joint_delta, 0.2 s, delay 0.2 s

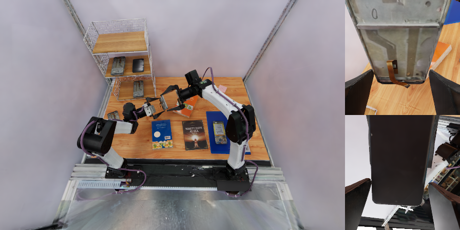R joints 29 114 101 -42 -55 94, 329 59 256, -10 88 -47, -76 -38 -53, 84. L joints -13 95 31 66 51 30, 364 99 176, 44 -90 3, -76 -39 -51, 76. Camera -114 11 864, 51 2 -86, 2 -100 -1

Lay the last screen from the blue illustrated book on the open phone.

R500500500501499500477 L501499502498505499486
